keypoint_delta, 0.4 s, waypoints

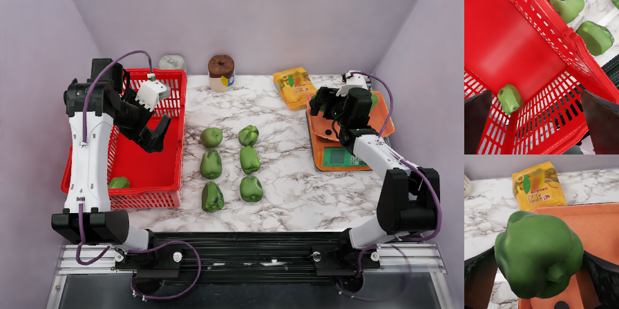R 313 758 630, -11 31 95, 99 15 6, 85. L -229 656 427, 35 86 36, 75 -3 -66, 104. Camera 959, 0 87 49, 100 0 0

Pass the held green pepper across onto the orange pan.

R511557528568488515489469498 L424570512393549419418516455
